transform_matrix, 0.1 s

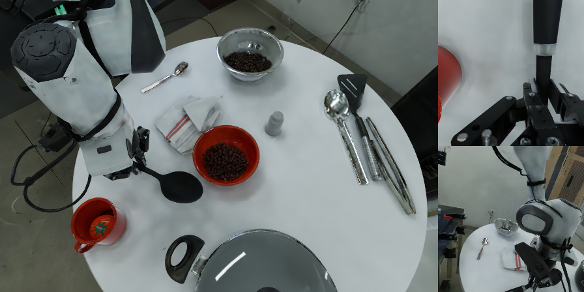R 534 -255 54, 2 -1 -100, -26 97 -1, 15. Camera 812 -285 579, -30 34 -89, 75 67 0
matrix: -0.965 -0.261 0.019 0.534 -0.261 0.965 -0.007 -0.255 -0.017 -0.012 -1.000 0.054; gripper: 0.015

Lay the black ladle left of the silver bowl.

matrix: -0.965 -0.263 -0.001 0.524 -0.263 0.965 -0.002 -0.257 0.001 -0.002 -1.000 0.132; gripper: 0.000
